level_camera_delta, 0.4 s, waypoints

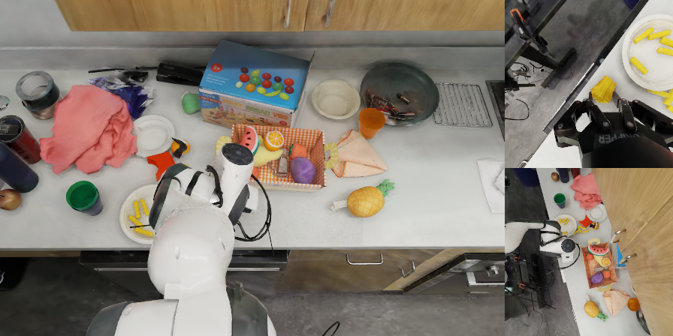R -120 1055 353, -26 95 -16, -62 -4 79, 51. Camera 1073, 0 89 46, 100 0 0

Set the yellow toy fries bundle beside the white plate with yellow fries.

R499498497501500500460
